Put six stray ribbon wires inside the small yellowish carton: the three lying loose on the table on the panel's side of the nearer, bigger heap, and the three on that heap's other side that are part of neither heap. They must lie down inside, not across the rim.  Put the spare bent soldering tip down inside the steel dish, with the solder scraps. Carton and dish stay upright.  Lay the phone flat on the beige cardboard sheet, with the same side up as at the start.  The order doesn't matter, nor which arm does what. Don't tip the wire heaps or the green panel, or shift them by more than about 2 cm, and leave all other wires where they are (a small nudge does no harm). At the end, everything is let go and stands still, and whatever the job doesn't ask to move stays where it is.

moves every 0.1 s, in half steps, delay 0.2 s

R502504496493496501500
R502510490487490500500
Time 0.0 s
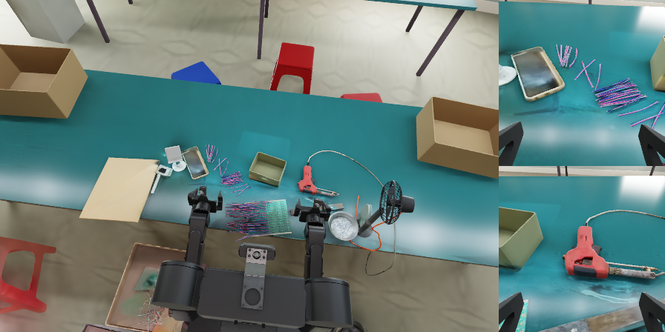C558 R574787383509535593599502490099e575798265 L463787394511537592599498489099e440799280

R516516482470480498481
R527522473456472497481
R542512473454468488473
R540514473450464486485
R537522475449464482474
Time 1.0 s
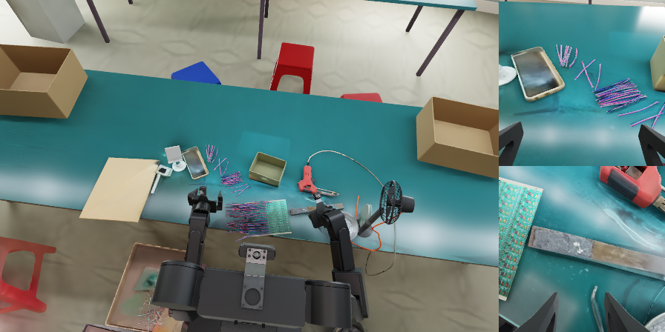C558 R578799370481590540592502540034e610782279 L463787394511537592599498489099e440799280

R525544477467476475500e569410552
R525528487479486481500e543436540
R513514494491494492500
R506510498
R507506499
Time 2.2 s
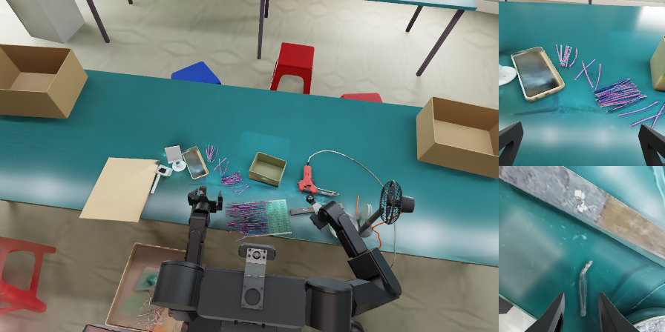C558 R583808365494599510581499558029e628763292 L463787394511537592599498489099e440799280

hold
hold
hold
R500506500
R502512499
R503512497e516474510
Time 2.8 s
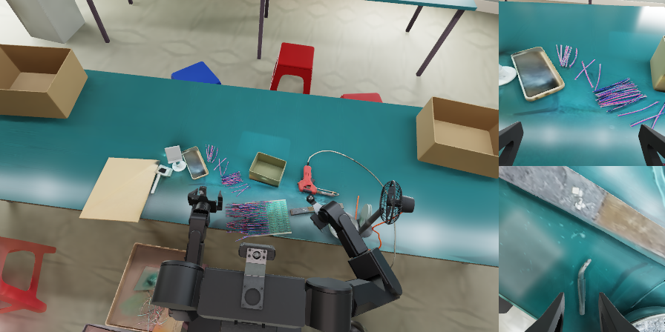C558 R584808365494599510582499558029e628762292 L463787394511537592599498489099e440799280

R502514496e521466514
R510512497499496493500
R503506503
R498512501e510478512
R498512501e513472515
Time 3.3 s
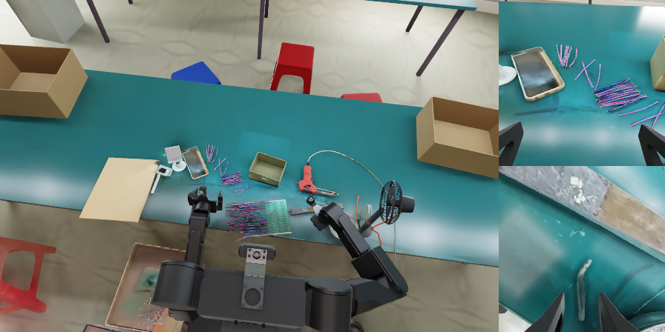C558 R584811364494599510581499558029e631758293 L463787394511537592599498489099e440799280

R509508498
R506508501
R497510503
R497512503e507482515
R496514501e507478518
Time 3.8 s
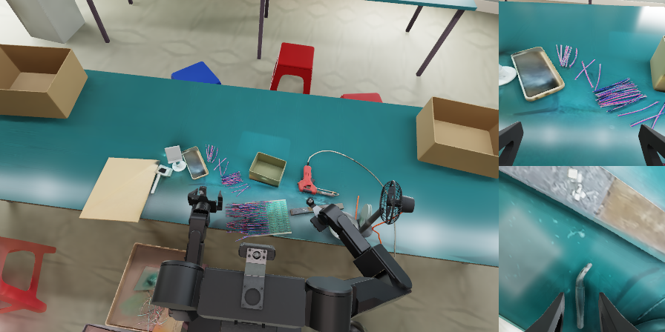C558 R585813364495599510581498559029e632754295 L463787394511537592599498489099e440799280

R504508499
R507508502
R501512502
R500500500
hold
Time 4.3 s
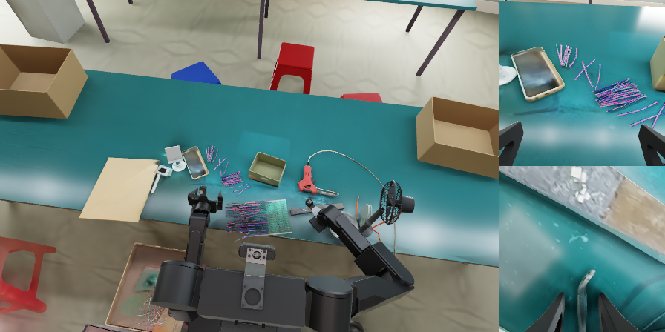C558 R584815364495599510581498559029e633752297 L463787394511537592599498489099e440799280

hold
hold
R498504501500500500477
R500506503500500500477
R501506502502500499483
R503506503502500499492
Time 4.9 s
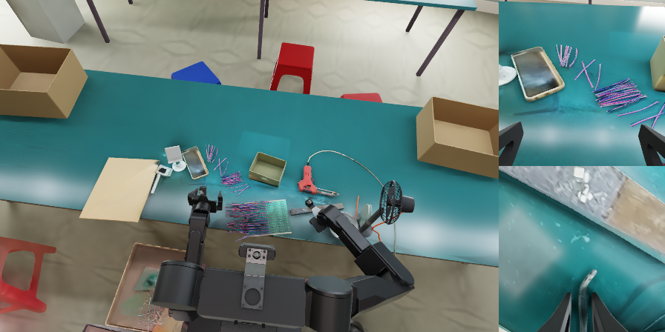C558 R584815364494599510581499559013e633752297 L463787394511537592599498489099e440799280

R503506503502500499492e501494504
R504506502500500500492
R503506500
R504478502
R504450502
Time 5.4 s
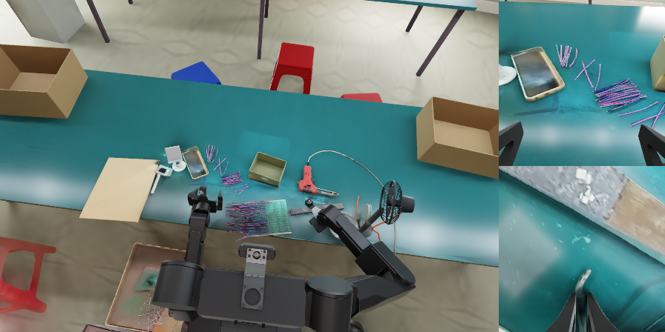C558 R584815364494599510580499560009e634751297 L463787394511537592599498489099e440799280

R501452507
R490466510508498501492
R485486504
R486490501e502494506
R487492500e502494506
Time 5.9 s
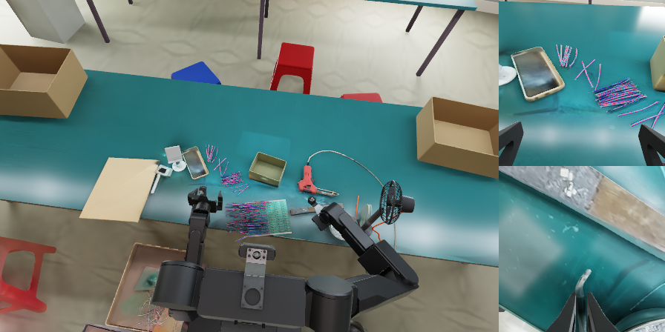C558 R586811364495599509582499558009e635748297 L463787394511537592599498489099e440799280

R490490500
R491492502
R496496501
R497498503
hold
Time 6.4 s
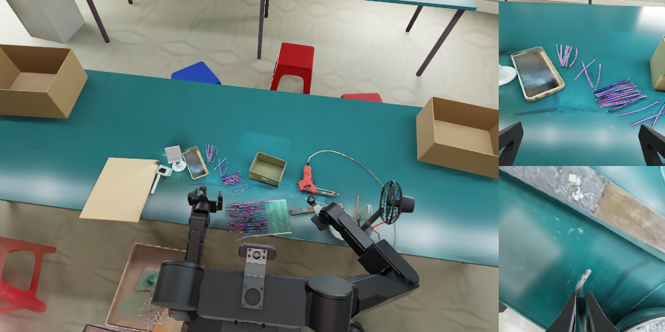C558 R585810364495599510581498559009e635748297 L463787394511537592599498489099e440799280

hold
hold
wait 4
R503490500503506500492
R504480499507514499492
R516462495516532495492
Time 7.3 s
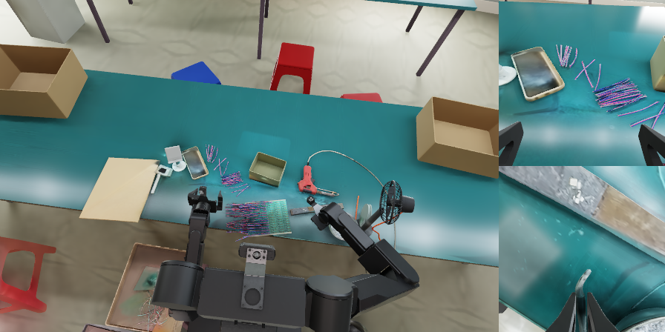C558 R585809365495599511581498558009e635747297 L463787394511537592599498489099e440799280

R526446494525546493492e517480473
R543456483526550491492e521476465
R564466481527550486492
R571500476520548486492
R573522479515544487492
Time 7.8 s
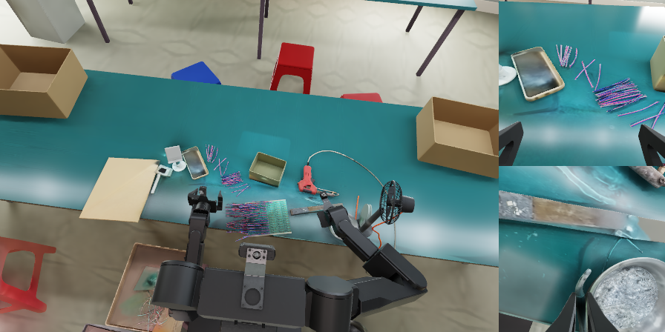C558 R594798366509595530596484521009e638744293 L463787394511537592599498489099e440799280

R558544486508526494492
R549560491502512496492
R542556491495508497492
R533542493495508497492
R517522499
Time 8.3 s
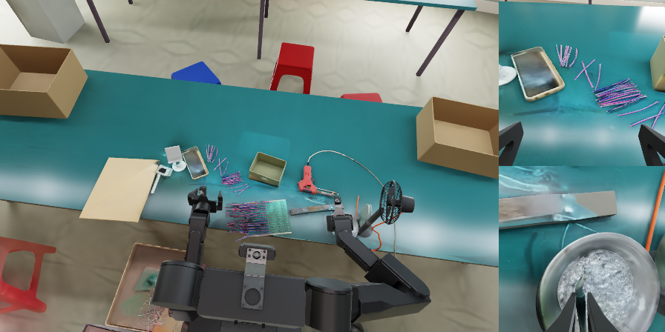C558 R606804364523590537597477496009e639745286 L463787394511537592599498489099e440799280

R512516495
R507512496497502500514
R507512496497502500512
R507512496497504500510
R510512497
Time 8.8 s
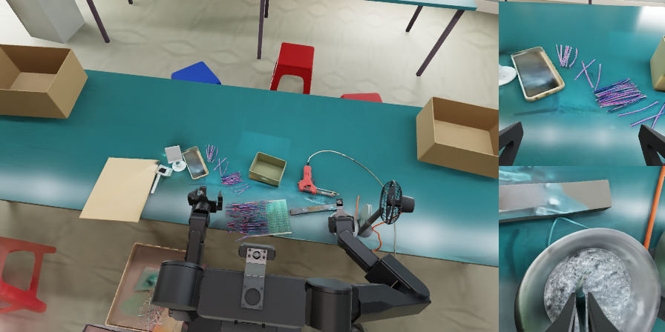C558 R608807363524590536597476495015e639746286 L463787394511537592599498489099e440799280

R505510496
R500506497
R497504500
hold
hold
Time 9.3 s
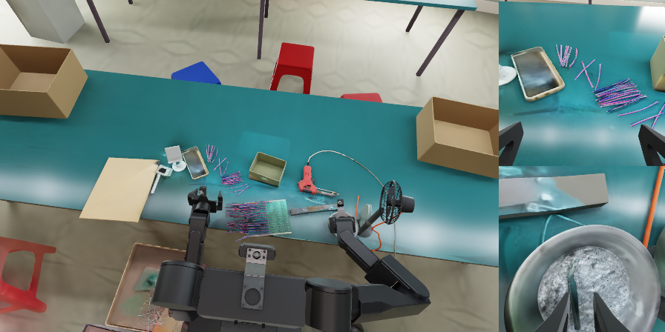C558 R609808363525590535597476493020e639746285 L463787394511537592599498489099e440799280

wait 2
R496488498503500500500
R492476496506500501500
R470446488513498503507
R446418482522494505507
R432418473529492510511
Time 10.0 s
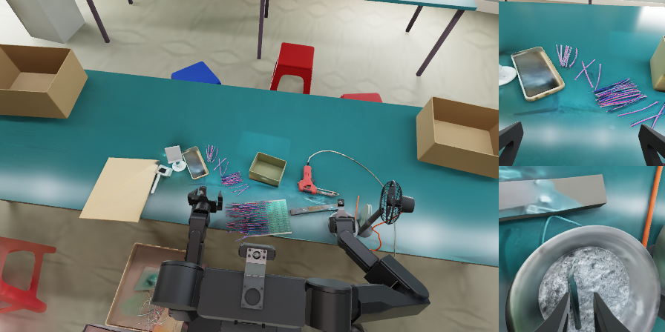C558 R609807363525590536597476491021e639747285 L463787394511537592599498489099e440799280

R428432469531492513508
R443460472520492509507
R461472480511492507500
R482482494507496502500
R491488495
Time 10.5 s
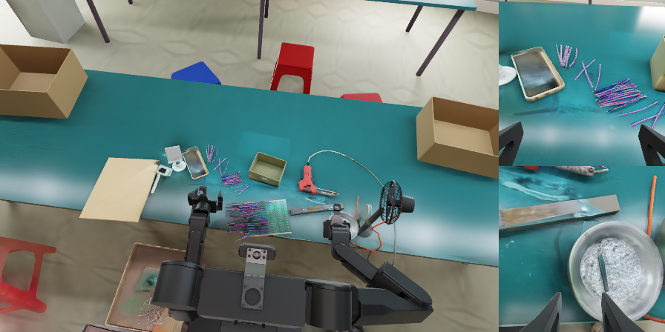C558 R597794358519583552598485489034e639747280 L463787394511537592599498489099e440799280

R492490496
R492492496
R492492496
R496494498
R499496498
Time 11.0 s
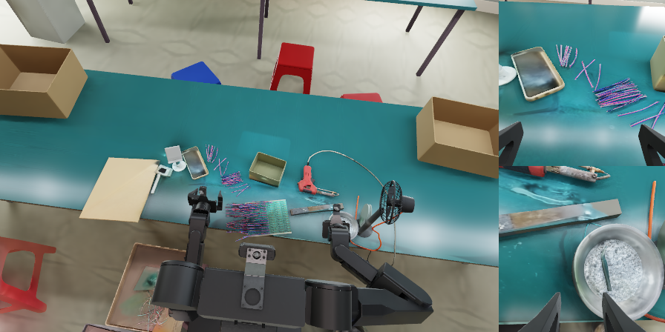C558 R596793357518582554598486489035e639747280 L463787394511537592599498489099e440799280

hold
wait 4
L503504510493502501500
L509508521487502500500
L523510559473506502485
L537522586457510504485
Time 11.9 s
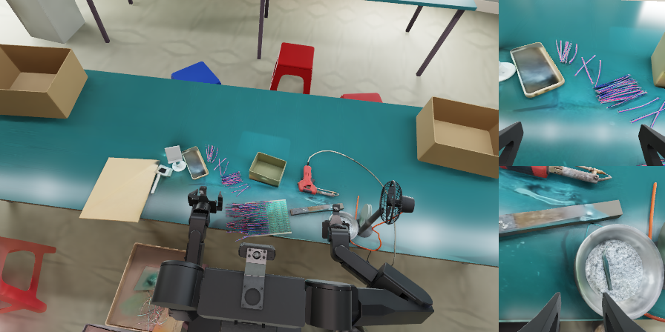C558 R595792357518582555598486490035e639746280 L463788394511541591599498489099e440798283

L543522612451512506478
L544532614445512509487
L543542612440514513478
L544546611439514514487
L538548600441514517480
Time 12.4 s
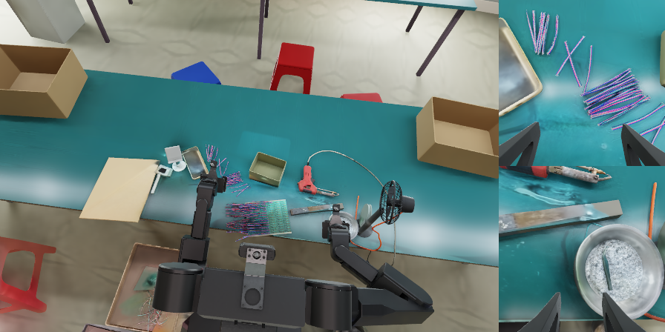C558 R595792357518582555598486490035e639746280 L471793415514574566598498482066e444792315

L535552587441514517488
L533560563449510513490
L534564547455508511500
L526554525468506508500
L515542509479504506500
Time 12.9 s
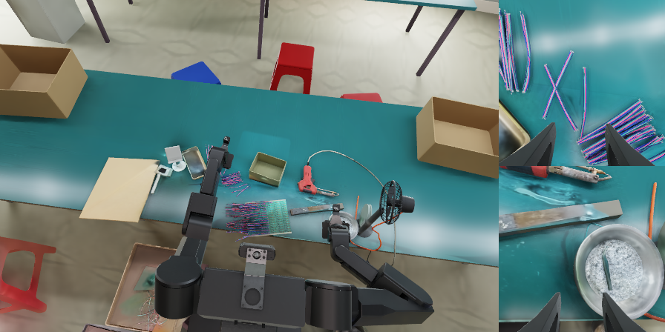C558 R595792357518582555598486490035e639746280 L478801438507596529596502472041e449771348

L509528498490504503500
L506520492493502501500
L509506495
L510504497
L510504497
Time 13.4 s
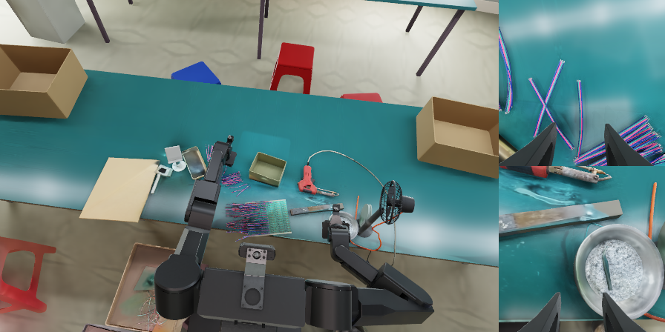C558 R595792357518582555598486490035e639746280 L479807441504598517595501470041e452761357

L510504497
L509502498
L506502498
hold
hold
hold
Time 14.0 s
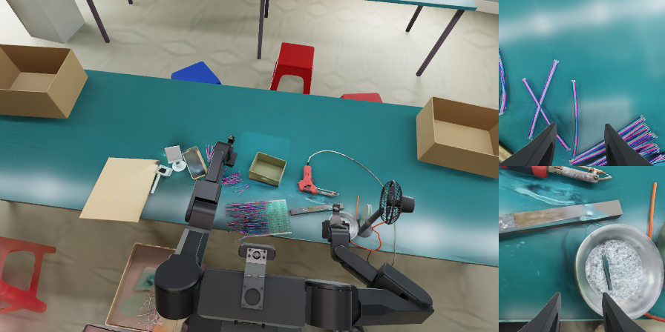C558 R595792357518582555598486490035e639746280 L481807440505598517595501470041e452761357

L500506503
L500512503
L497512503
L498508504500498503500
L498506507
L499504506
L498508504
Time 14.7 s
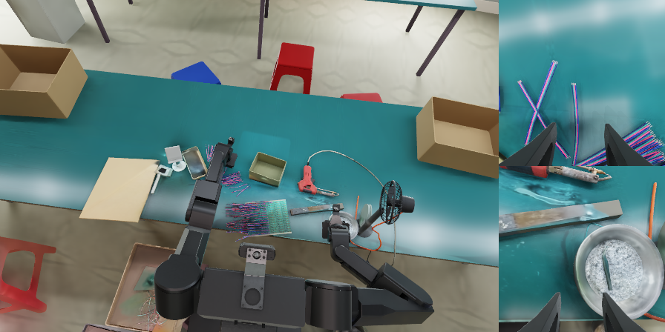C558 R595792357518582555598486490035e639746280 L480810440505599516595501470041e453761357

L497512505
L497508505
L498506504
L498506504
L500508503
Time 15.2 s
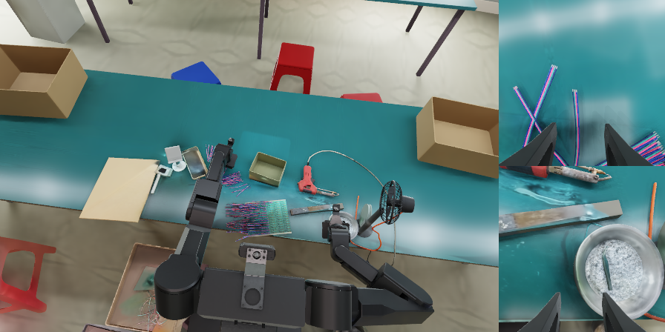C558 R595792357518582555598486490035e639746280 L480813441504599516596501471041e453760358

L498508501
L498508501
L498506504
L498510501
L500500500500500500500
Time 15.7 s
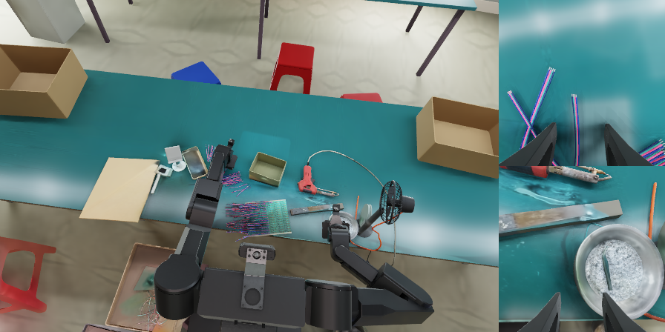C558 R595792357518582555598486490035e639746280 L480815441504599517596501471041e453759358

L500500500
L500498503
hold
L500504500500500500465
L500506500500500500465
L496506498498500501478
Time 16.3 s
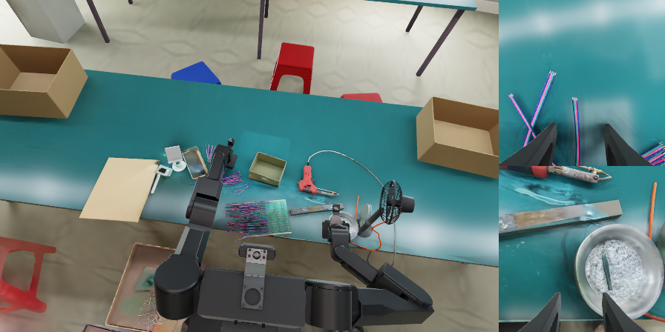C558 R595792357518582555598486490035e639746280 L481815442505598517596501471034e453758359

L489506499
L490478503
L491450508
L495454512
L495466519509498498500
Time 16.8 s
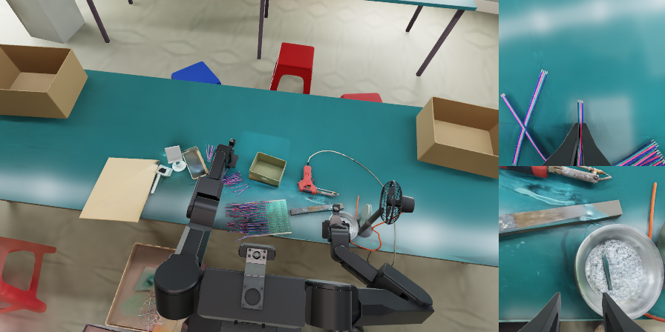C558 R595792357518582555598486490035e639746280 L482814441504599514595500470003e454758359

L492484512
L489490506
L489490506
L491490508
L493494504
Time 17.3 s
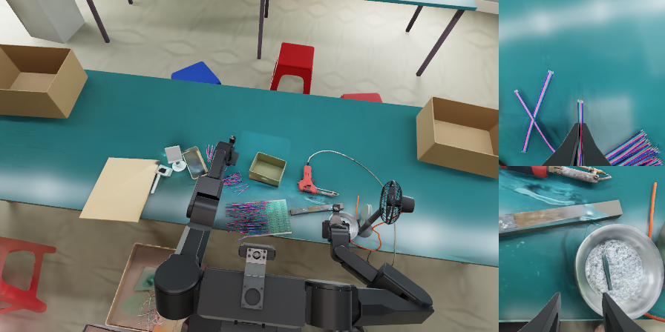C558 R595792357518582555598486490035e639746280 L482810442504599516595501470003e454757359

L496498501
L496498501
L496500501
L496500501
L496500501
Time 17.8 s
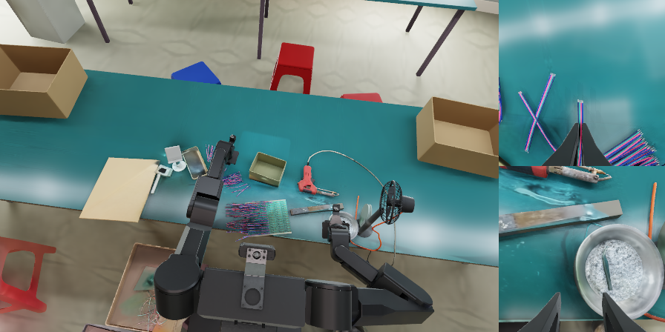C558 R595792357518582555598486490035e639746280 L482809443505598517595501470003e454757359

L496502501
L496502501
L496502498
L496502498
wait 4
L500486500
L499474498
L499432498
L501402494
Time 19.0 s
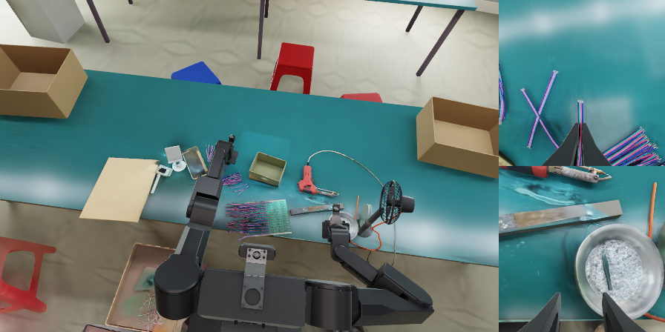C558 R595792357518582555598486490035e639746280 L481807443504599516595501470003e453757360

L506376498506502498500
L512364498509502498500
L509386495515518524500
L557398484517534517500e456394538
L610444477520548518500
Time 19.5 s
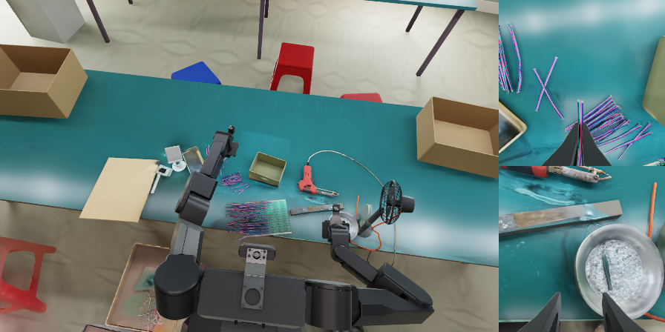C558 R595792357518582555598486490035e639746280 L483787440509598515596495472003e445751362

L642486472519552510500
L655518466514552504500
L653520466515552503500
L636526471514548501500e564490509
L622538475514546501500e562488509
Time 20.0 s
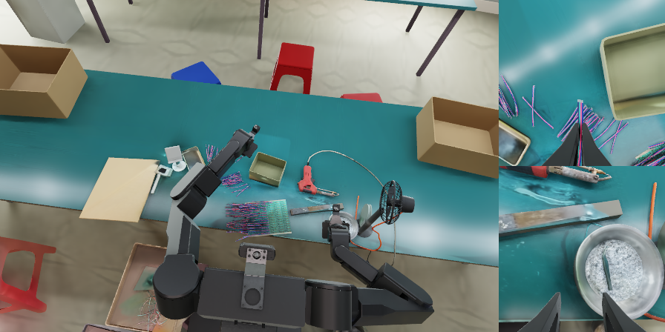C558 R595792357518582555598486490035e639746280 L506776437508596528579511440003e446739367

L585558490513542503500
L558566504513536503500
L527584511510528502500
L517594512507528502500
L515592509504526502500
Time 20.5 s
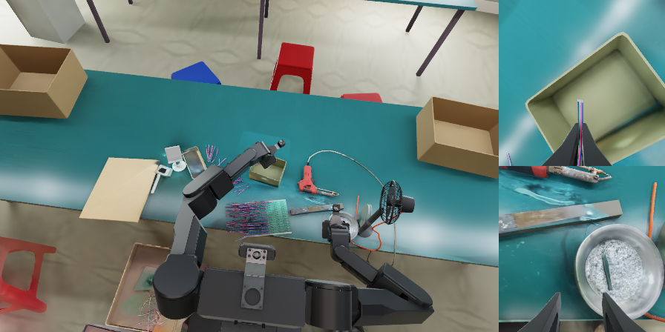C558 R595792357518582555598486490035e639746280 L529787434523591535551520416003e457738368

L514590507504522502500
L511564504503514503500
L504542499499506506500
L506520498
L509510495
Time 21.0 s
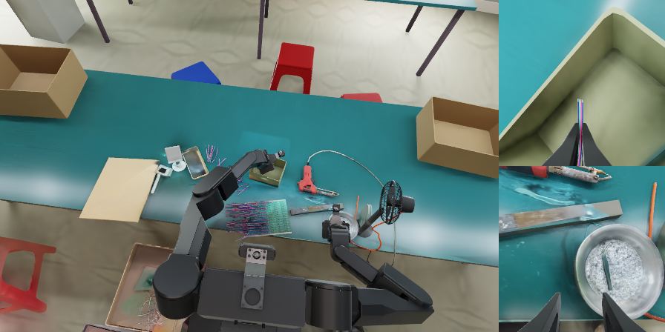C558 R595792357518582555598486490035e639746280 L532805437531588535535524409003e465738368

L513504494
L516502492
L518502493
L518502493
L513502494
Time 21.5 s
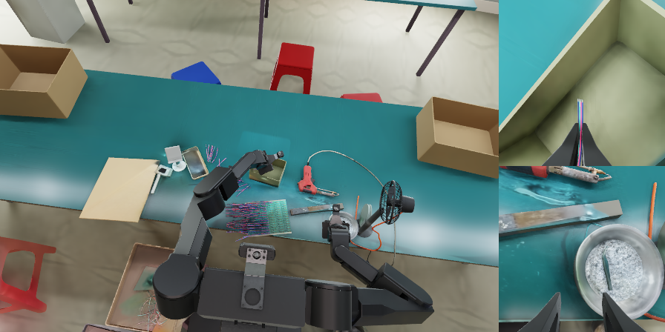C558 R595792357518582555598486490035e639746280 L531806437530589535534524409003e466738368

hold
hold
hold
L498500501500500500513
L498500501500500500513
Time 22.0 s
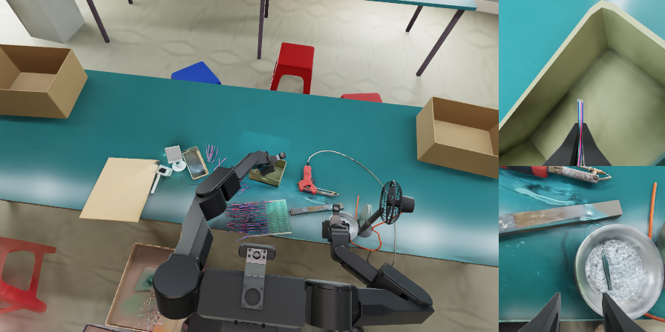C558 R595792357518582555598486490035e639746280 L533807436531589534533524409003e467738368

L498500501500500500510
hold
hold
hold
hold
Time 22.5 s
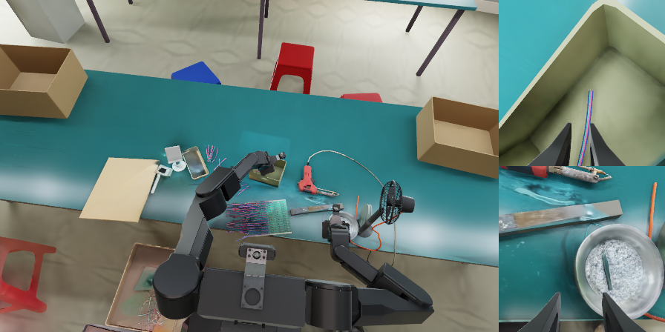C558 R595792357518582555598486490035e639746280 L533807437530589534533524409015e467738368

L493486498500494500500
L489474496498486501500
L480438482493472498505
L455416477489454499505
L444408473487448497507
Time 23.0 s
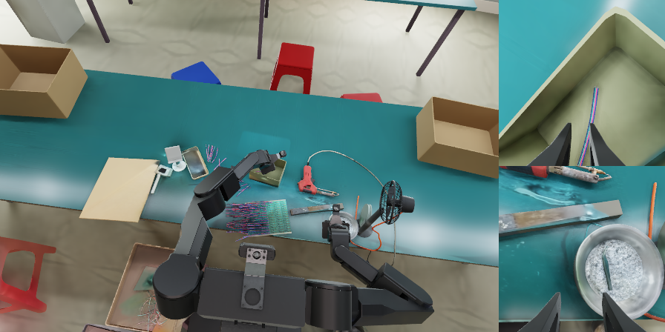C558 R595792357518582555598486490035e639746280 L531802437524590536540525412016e465738368

L448408471488446495505
L441442476486444493507
L424478482486442493505
L396532490483438495507
L382560495483438495505
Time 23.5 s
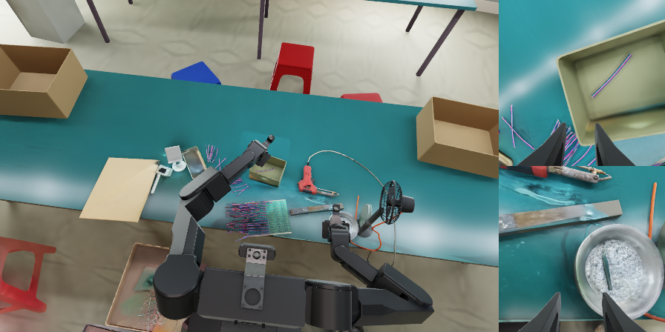C558 R595792357518582555598486490035e639746280 L515784433504594533580517442025e452741367

L378574496481438492507e453524484
L376578500481436492505e457516486
L374576504483436495507
L385578501484434493505
L410576494484446490500
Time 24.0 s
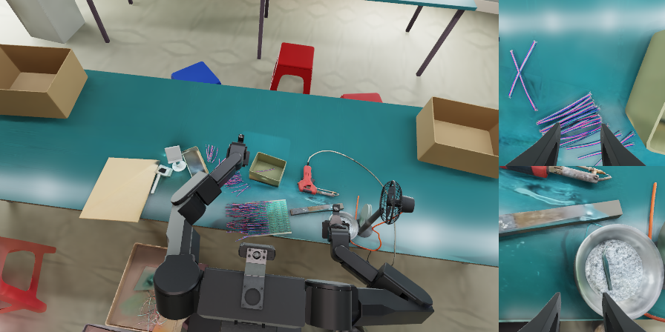C558 R595792357518582555598486490035e639746280 L491795433496598521599506491034e444746364

L424570495488458492500
L454552494492474494500
L474540490492484494500
L487524490495492497500e496496501
L494514492496494498500e494494502
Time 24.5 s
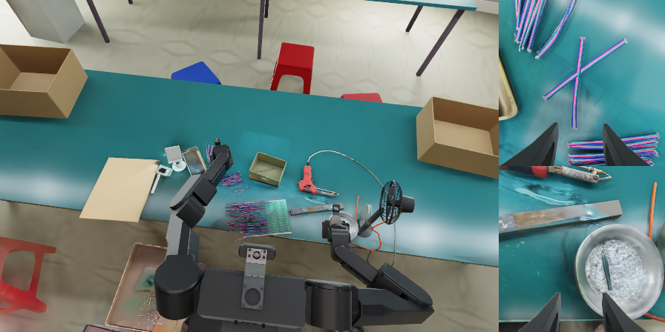C558 R595792357518582555598486490035e639746280 L473808435495599513597501525038e442750362

L490506498
L491498502
L491498502
L493498501
hold
